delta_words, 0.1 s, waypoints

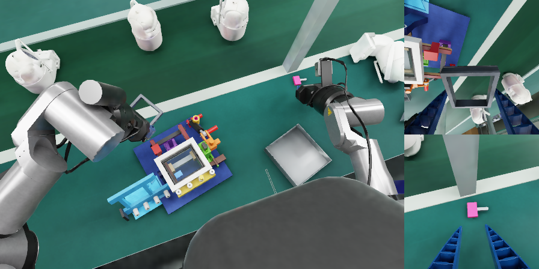R 350 829 462, -9 72 69, 99 0 13, 37. L -160 639 273, 8 92 38, -78 -18 61, 76. Camera 878, 0 94 33, 100 0 0

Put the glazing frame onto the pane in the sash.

R right 0 tipaway 0 open 1 L right 18 up 12 near 12 tipaway 1 cw 2 tipleft 2 close 41
